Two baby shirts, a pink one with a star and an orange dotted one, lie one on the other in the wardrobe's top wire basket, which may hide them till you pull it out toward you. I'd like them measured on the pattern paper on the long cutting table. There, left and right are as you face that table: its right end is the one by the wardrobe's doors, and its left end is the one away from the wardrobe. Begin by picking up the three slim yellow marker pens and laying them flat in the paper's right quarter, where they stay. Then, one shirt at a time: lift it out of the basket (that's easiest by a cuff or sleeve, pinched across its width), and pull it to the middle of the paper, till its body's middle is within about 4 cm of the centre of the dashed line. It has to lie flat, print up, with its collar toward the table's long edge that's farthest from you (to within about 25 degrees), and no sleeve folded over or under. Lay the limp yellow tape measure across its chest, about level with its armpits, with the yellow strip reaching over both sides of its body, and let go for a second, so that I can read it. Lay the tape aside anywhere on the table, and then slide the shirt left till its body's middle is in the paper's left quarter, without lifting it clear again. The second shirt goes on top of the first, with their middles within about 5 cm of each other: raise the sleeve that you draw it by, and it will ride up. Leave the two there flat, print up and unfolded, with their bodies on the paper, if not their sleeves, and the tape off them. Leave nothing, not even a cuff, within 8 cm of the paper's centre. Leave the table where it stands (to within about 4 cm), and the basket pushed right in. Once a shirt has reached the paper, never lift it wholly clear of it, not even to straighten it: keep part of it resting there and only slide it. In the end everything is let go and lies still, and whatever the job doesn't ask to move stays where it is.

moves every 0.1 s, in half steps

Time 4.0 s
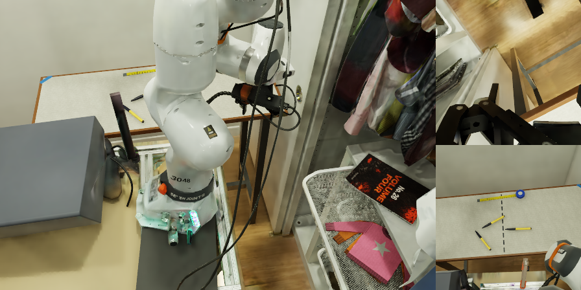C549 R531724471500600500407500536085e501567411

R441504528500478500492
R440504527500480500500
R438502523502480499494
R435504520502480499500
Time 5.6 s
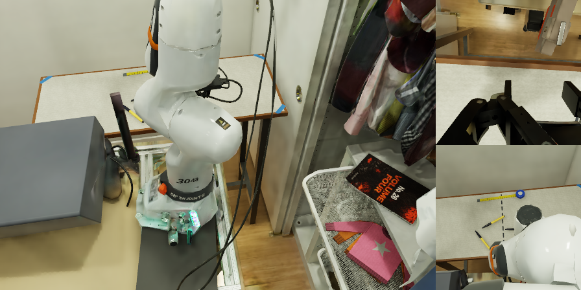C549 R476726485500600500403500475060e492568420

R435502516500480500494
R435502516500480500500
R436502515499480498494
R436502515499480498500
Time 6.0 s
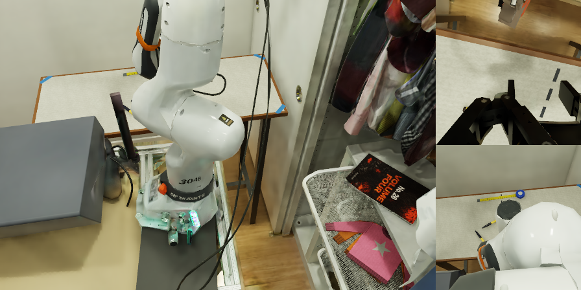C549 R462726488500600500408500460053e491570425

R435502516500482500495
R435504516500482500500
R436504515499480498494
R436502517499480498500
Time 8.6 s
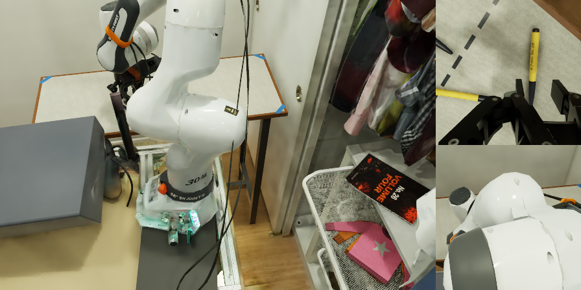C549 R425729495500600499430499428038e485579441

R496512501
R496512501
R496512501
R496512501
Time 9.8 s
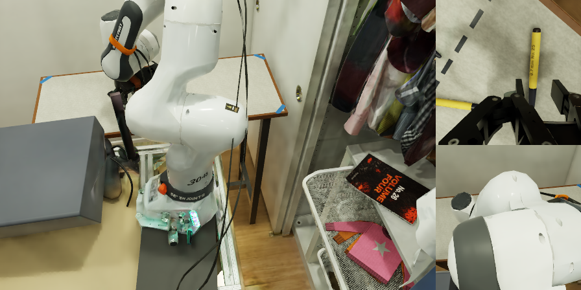C549 R424736495500600499430499428038e483584446

R497512502
R500512503
R498510501
R497512500
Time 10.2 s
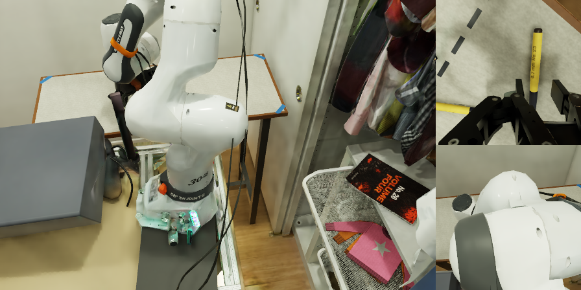C549 R424738495500600499430499428038e482585448

R498512501
R498512501
R498512501
R498510501
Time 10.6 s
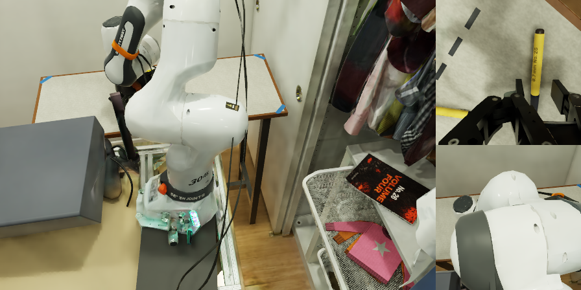C549 R424741495500600499430499428038e482587449

R498512501
R498512501
R500512503
R498510501
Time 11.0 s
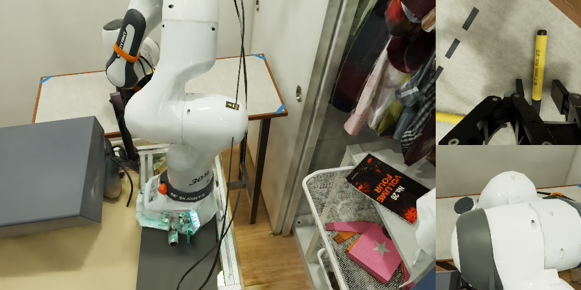C549 R424743495500600499430499428038e481588451

R498510501
R498510501
R500500500
hold
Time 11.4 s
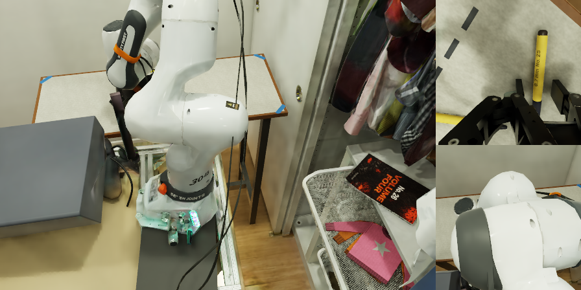C549 R424744495500600500430500428038e481589451

R500498500
hold
R500496500
R500494500
R499494498500500500462
R500494497500500500462
R500496497500500500465
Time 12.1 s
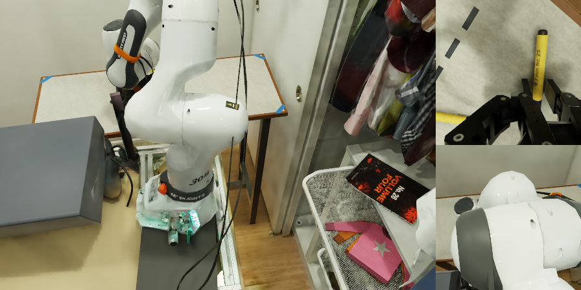C549 R424743495500600500430500428019e481589451

R500496497500500500476
R500496500500500500486
R500496500500500500490
R500498500500500500490
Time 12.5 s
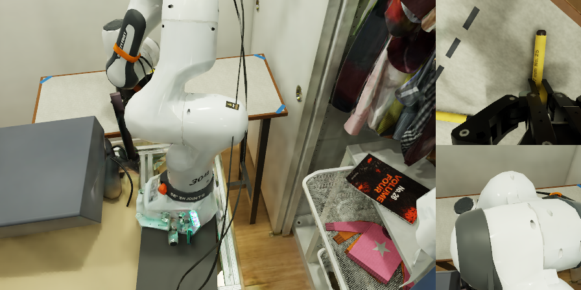C549 R424743495500600500430500428010e481588450

R500500497500500500490
hold
R501476502500504500490
R505454504500508500490
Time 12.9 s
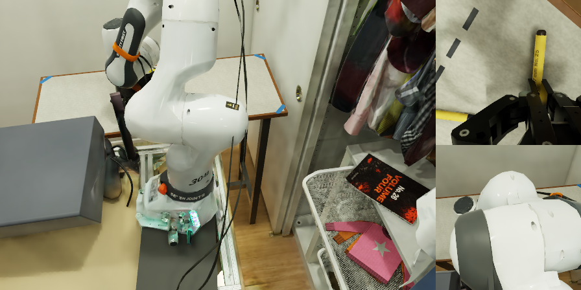C549 R424740495500600500429500430010e482587449

R526442511499510498490
R541448519500512500490
R554474530498512501490
R557494530498510501490
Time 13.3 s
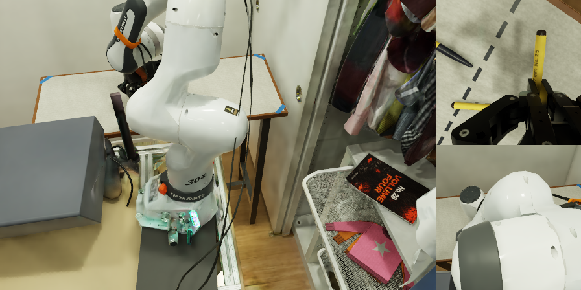C549 R434732500500600500423500436010e487581443

R553504531498510501490
R552504534500510500490
R553502535500508500490
R555504534500508500490
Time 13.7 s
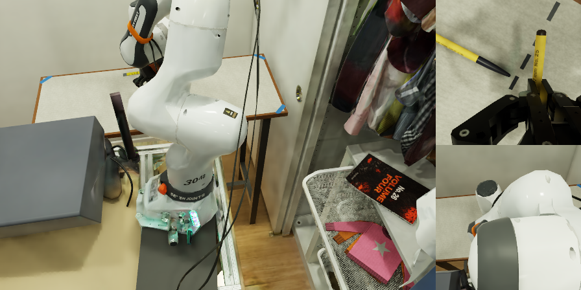C549 R446732507500600500418500442010e491581443

R556504536500508500490
R555504534500508500490
R553504535498510501490
R555504534498510501490
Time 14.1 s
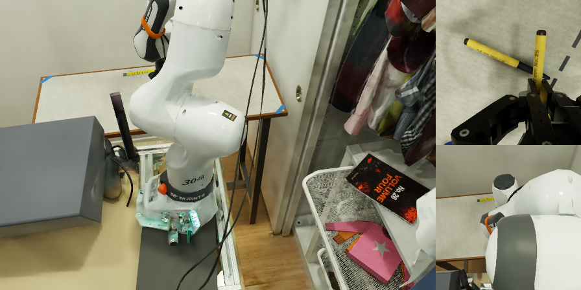C549 R458732514500600500414500448010e496582443

R556504536498508501490
R555504534500508500490
R555504534500510500490
R555504534500510500490
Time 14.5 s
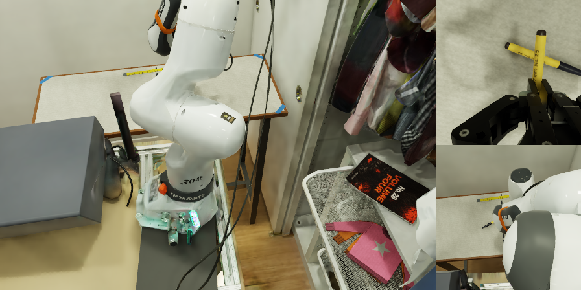C549 R470732521500600500411500455010e501584445

R556504536500508500490
R556504536500508500490
R553506535498508501490
R553506535498508501490
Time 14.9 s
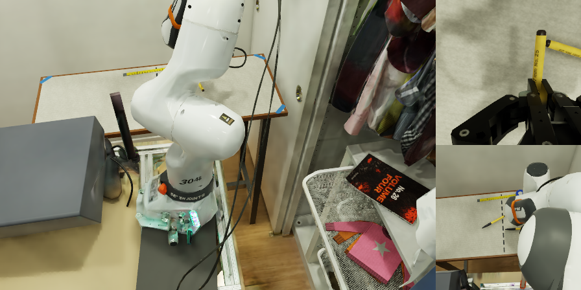C549 R482732529500600500408500461010e505587446

R557504537500510500490
R556504536500510500490
R555504534498508501490
R556504536498508501490
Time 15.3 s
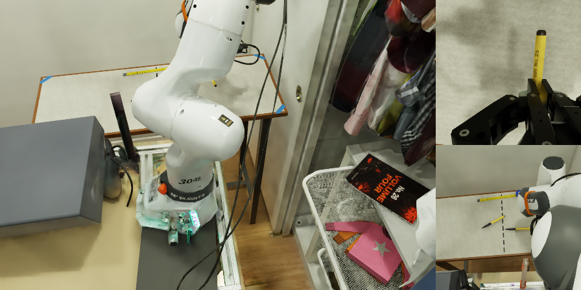C549 R494733536500600500405500467010e510591448

R556504536500510500490
R556506536500510500490
R555506534500508500490
R557504537498508501490
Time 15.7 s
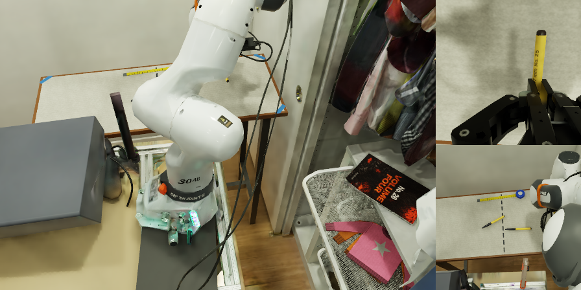C549 R507733543500600500403500474010e514595450

R556504536498510501490
R553506535500508500490
R533506521
R523516515499504498490
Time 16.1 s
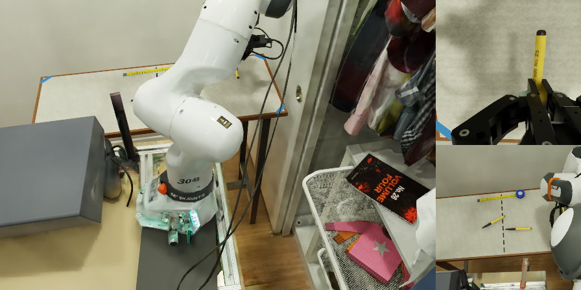C549 R516733548500600500402500479010e517599452

R521522515497506500490
R526528518
R519522513500502500490
R509518506
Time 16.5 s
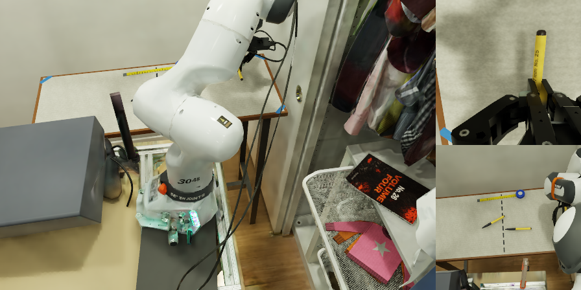C549 R520738550499600499402499482010e518604454

R502516503
R502522503
R504520505
R504518505
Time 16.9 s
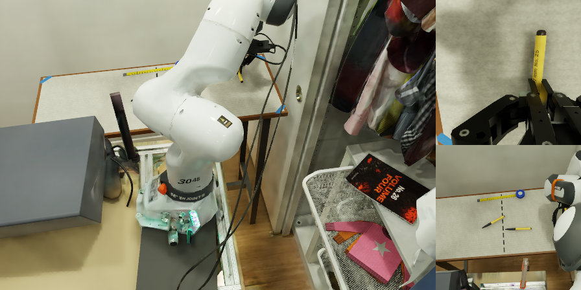C549 R520741551499600499402499482010e518605455

R504516505
R502516503
R504510502500500500528
R502506503500500500528
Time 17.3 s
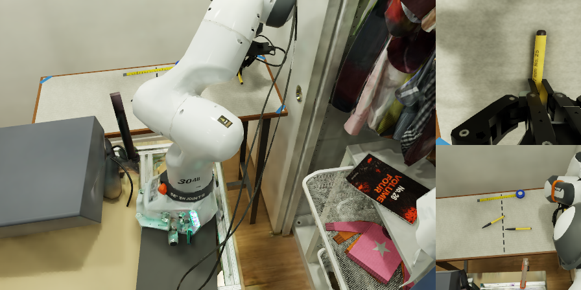C549 R520743551499600499402499482015e518607456

R502502503502500499527
R500504500500500500518
R500504500500500500508
hold
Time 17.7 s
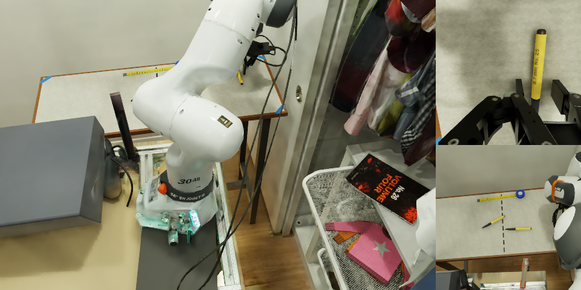C549 R520743551499600500402499482038e518606455

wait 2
R500476500
R499452498
R485440486499492498500
R473450477498484501500
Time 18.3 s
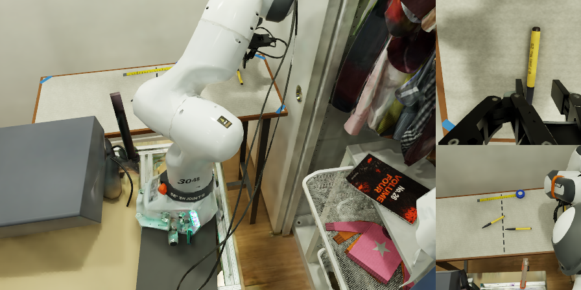C549 R519734550500600499403500478038e517601453

R460476472498474501500
R460486470501466502500
R454492464500462500500
R450492462500462500500
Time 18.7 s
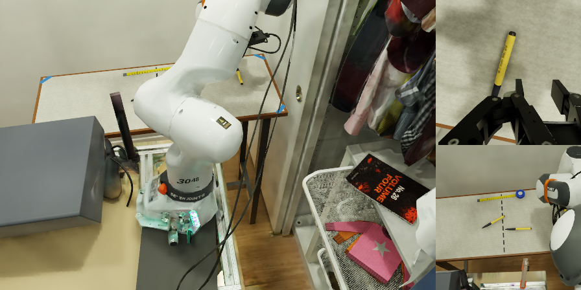C549 R510731544500600499412499453038e516596449

R450494462500462500500
R450494465501462502500
R452494461501462502500
R453494463500462500500
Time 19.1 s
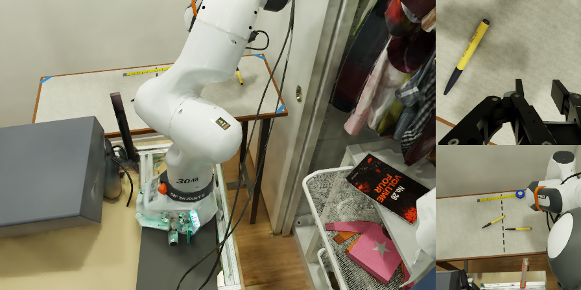C549 R499730537500600499429499429038e515592446

R451494464500462500500
R450494465500462500500
R453494463501462502500
R453496463500462500500
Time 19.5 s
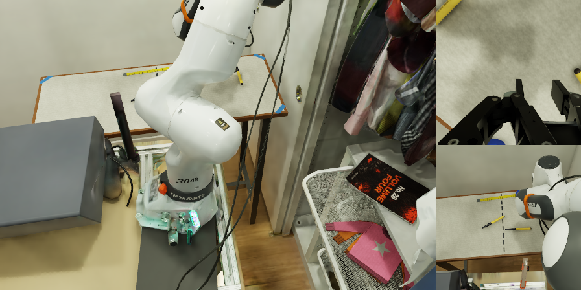C549 R488730530500600499453499412038e513589444

R453496463500462500500
R450494465500462500500
R451494464501462502500
R456494463500464500500
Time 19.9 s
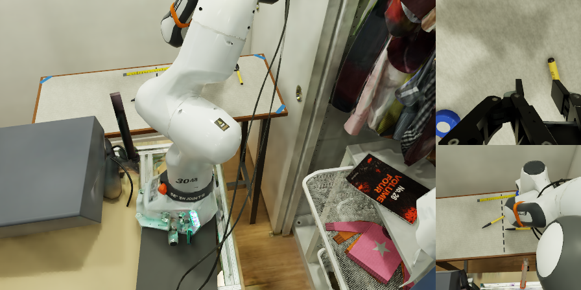C549 R477729523500600499480499402038e511586442

R475496476500480500500
R477496482500482500500
R477498482500478500500
R469498475500480500500
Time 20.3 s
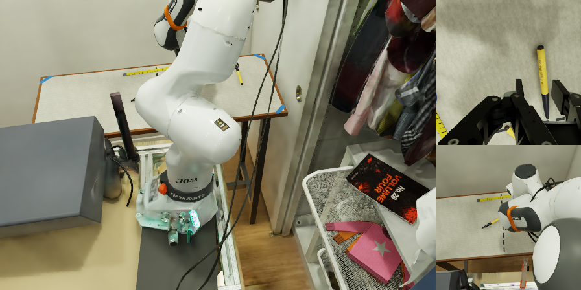C549 R471728519500600499496499400038e510585442

R481496484502486499500
R489496488500488500500
R489498488500488500500
R486500488500490500500
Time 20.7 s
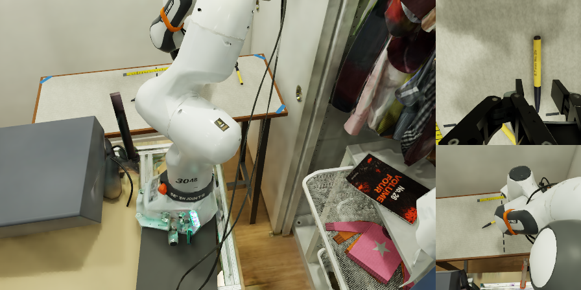C549 R468728517500600499505499400038e509584441

R489498488500492500500
R490498490500492500500
R490498490500490500500
R490498490500492500500
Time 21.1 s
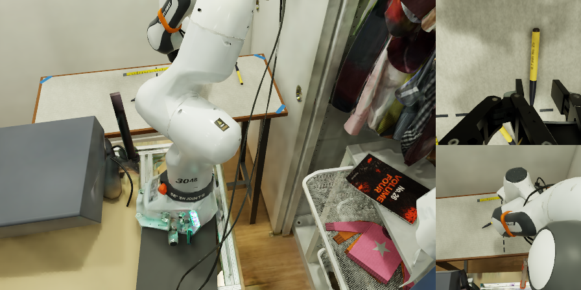C549 R466728515500600499512499401038e508584441

R495498494
R500498497
hold
hold
hold
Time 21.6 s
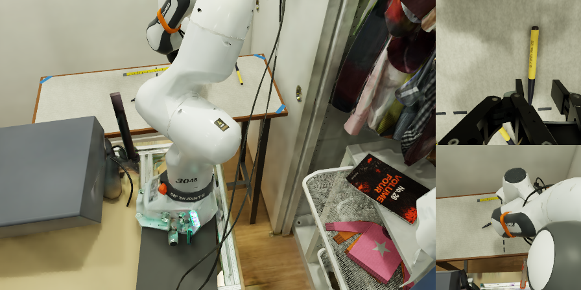C549 R465728515500600499513499401038e508584441

hold
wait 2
R499518496
R500536493
R498548494
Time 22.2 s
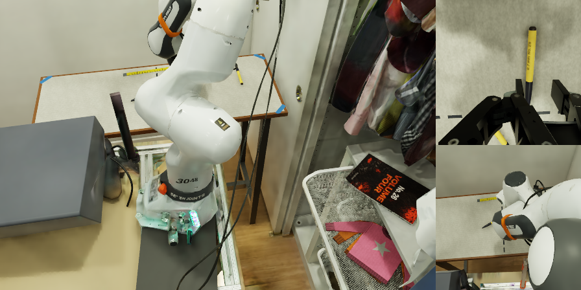C549 R465732513500600499513499401038e508585442

R497544500
R500532503
R500524503
R500522503
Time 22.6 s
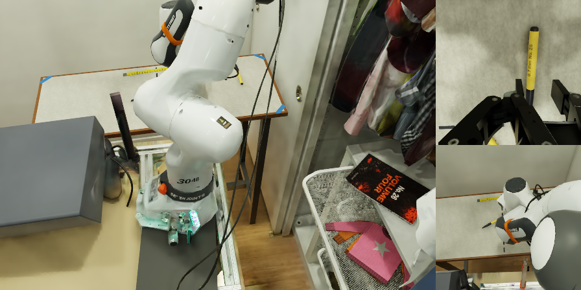C549 R465738513500600499513499401038e509589446

R501520504
R500518503
R500516503
R500518503
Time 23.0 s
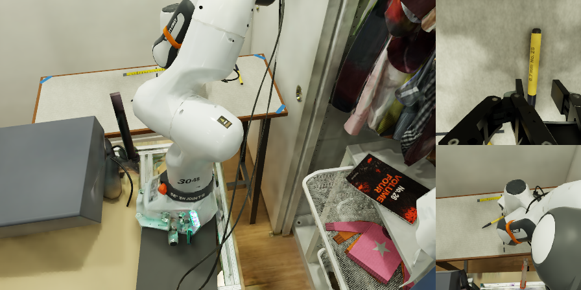C549 R465741513500600499513499401038e509591448

R500518503
R500512503500502500462
R500504503500502500462
R500502503502500499465
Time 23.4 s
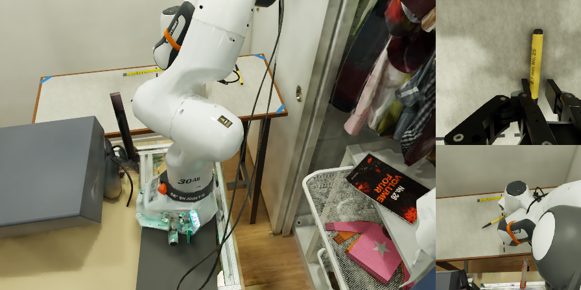C549 R465743513500600499512499401020e509592449

R498502501500500500475
R500502500500500500486
R500502500500500500491
R500502500500500500491
R504480502500512500491
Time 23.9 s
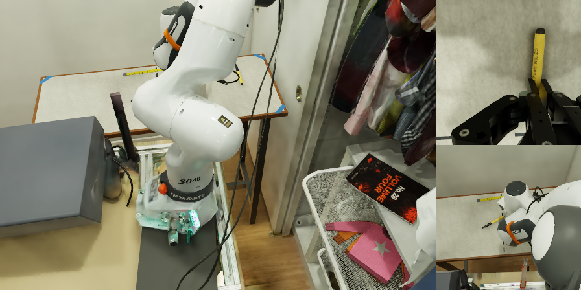C549 R465742513499600499510499401010e509591448

R505456504500526500491
R517442510499534498491
R526448511499536498491
R542474524500536500491
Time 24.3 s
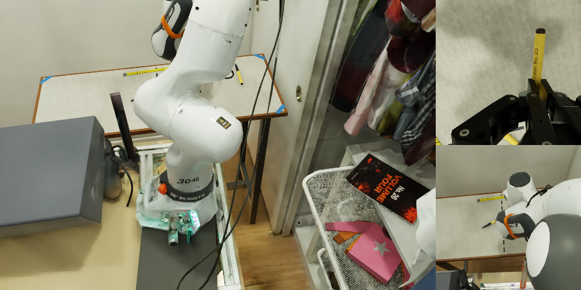C549 R470733516500600500485500401010e508586443

R553488531500536500491
R559498536500534500491
R554500537498532501491
R556504536498532501491
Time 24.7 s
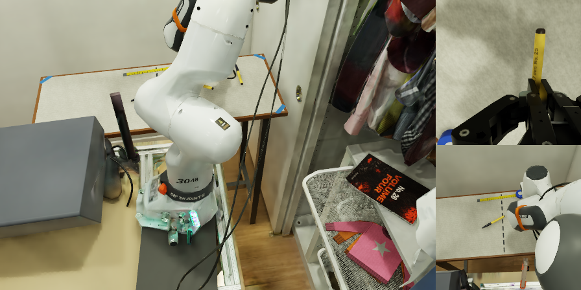C549 R482732523500600499460499408010e511587443

R557502537500534500491
R554502537500534500491
R554502537500532500491
R556502538500532500491
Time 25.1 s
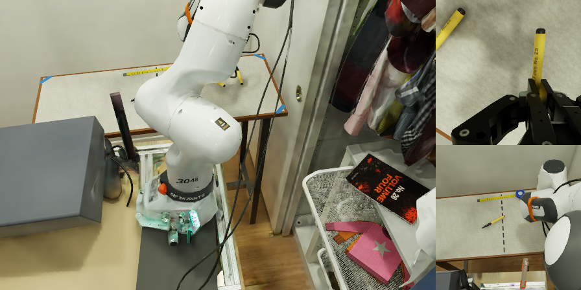C549 R495732531500600500438500422010e514590445

R556502538500532500491
R554502537498532501491
R556502538498532501491
R556502538500532500491
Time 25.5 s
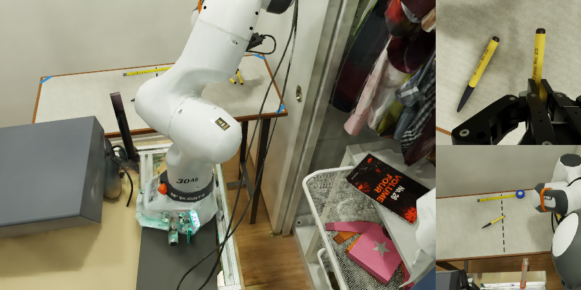C549 R508733539499600500420499439010e517594447

R556502538500534500491
R556502538500534500491
R557502540500532500491
R556504538499532498491
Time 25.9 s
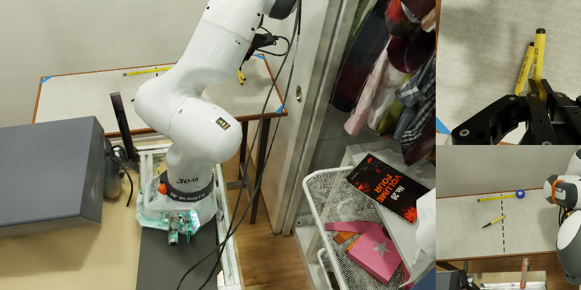C549 R520733546500600500408500462010e519598450

R552504536497532500491
R531502525498518501491
R523512518500514500491
R521520515500516500491
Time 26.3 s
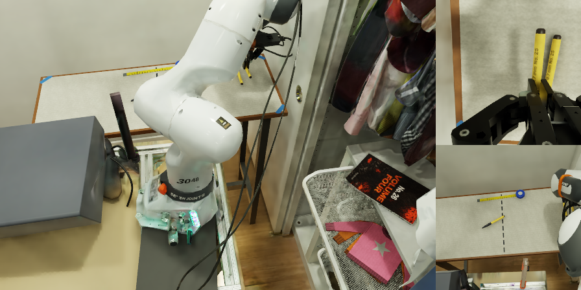C549 R527735551500600499403500477010e520603452

R526524518500514500491
R515514514501510502491
R505510506
R500512503
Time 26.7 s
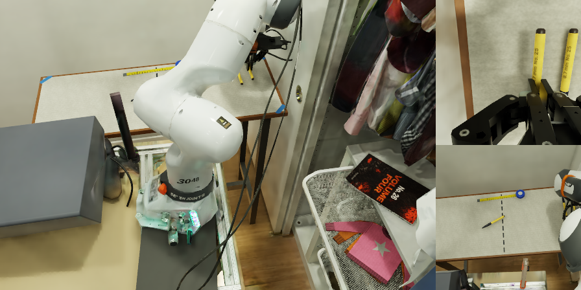C549 R530738553499600500402499482010e521607454

R500518503
R502518503
R502514503
R502512503
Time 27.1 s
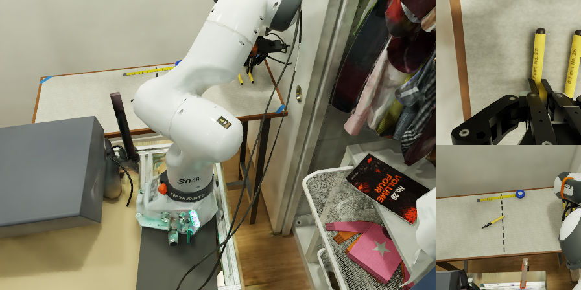C549 R531742553499600500402499482010e521609455

R501512504
R501508504500500500529
R501504504500500500529
R500504503500500500527
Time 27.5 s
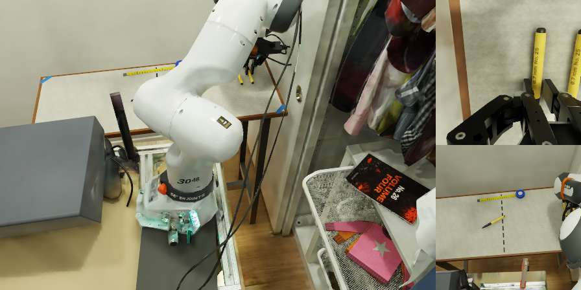C549 R531743553499600499402499482024e521610456

R501500502499500498518
R501498502499500498508
hold
hold
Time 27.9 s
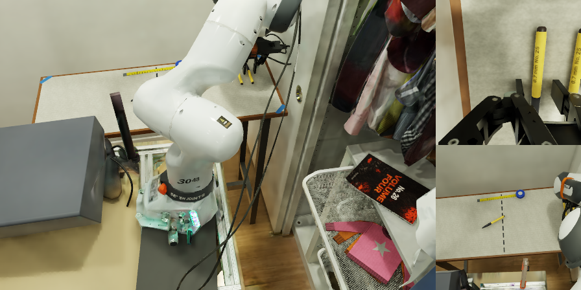C549 R531743553500600499402500482038e521610456

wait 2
R497478500
R496456498
R476440491500506500500
R456442480501512502500
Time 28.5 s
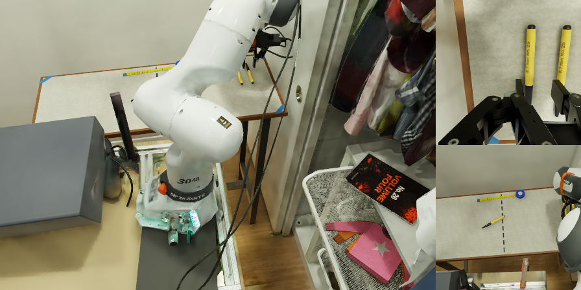C549 R528734553500600499401500486038e519604454

R439470475501518502500
R439488475500520500500
R438500476500520500500
R438498476502520499500
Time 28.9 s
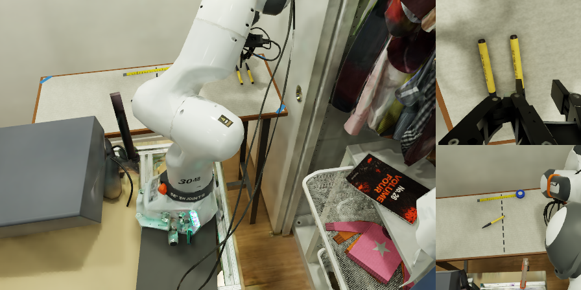C549 R515731548499600499400499500038e514597451

R439494475502520499500
R439496475500520500500
R438496476500520500500
R441496477500520500500
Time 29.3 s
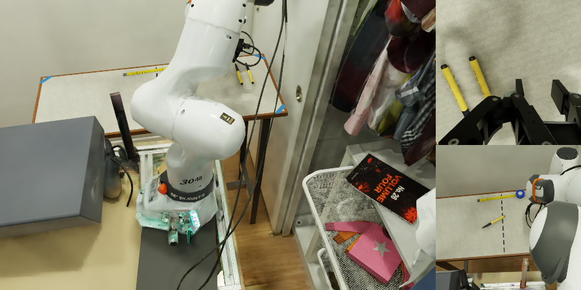C549 R502731543500600499401500515038e508592450

R439496475500520500500
R438496476500520500500
R438496476502520499500
R439496475502520499500
